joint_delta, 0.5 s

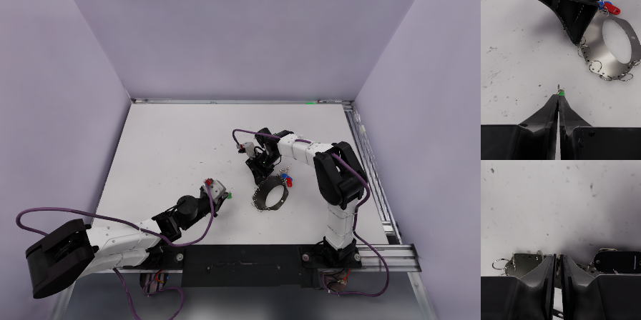R joints 30 115 78 -43 -24 -18, 289 -64 28, -7 44 -90, 76 -55 -33, 4. L joints -56 62 9 39 -10 -2, 199 60 103, 67 -70 -25, -72 -69 -1, 4. Camera -110 11 854, 52 -1 -86, -1 -100 0

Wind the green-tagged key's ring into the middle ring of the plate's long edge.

R535620673285560474497 L500500500500500500496
